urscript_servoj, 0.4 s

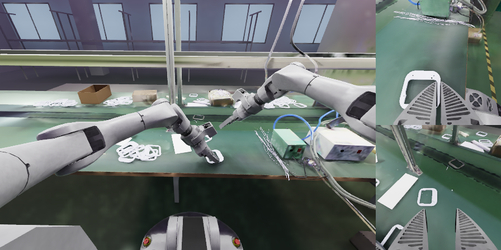R joints -11 -42 -65 -68 50 -56 30, 495 -188 131, 48 38 -79, 62 -79 0, 69. L joints 25 24 68 -81 -30 47 -42, 322 -116 26, 13 -60 -79, -98 -22 0, 6. Base. Camera -240 26 551, 86 0 -50, 0 -100 1
servoj([-0.1939, -0.7409, -1.1414, -1.1918, 0.8764, -0.9830, 0.5180]) # right
rq_move(109) # right
servoj([0.4347, 0.4213, 1.1874, -1.4113, -0.5221, 0.8286, -0.7274]) # left
rq_move(242) # left
set_base([0.000, 0.000, 0.0000])

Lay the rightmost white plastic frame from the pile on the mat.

rq_move(106) # right
servoj([0.4392, 0.4123, 1.1874, -1.4016, -0.5221, 0.8237, -0.7234]) # left
rq_move(255) # left
set_base([0.000, 0.000, -0.0004])
